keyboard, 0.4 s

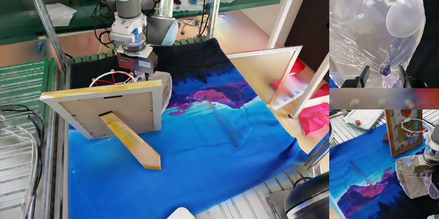R -114 607 717, 0 100 0, -94 0 34, 54. Camera 660, -2 75 67, 100 2 0

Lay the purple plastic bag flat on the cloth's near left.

> x40
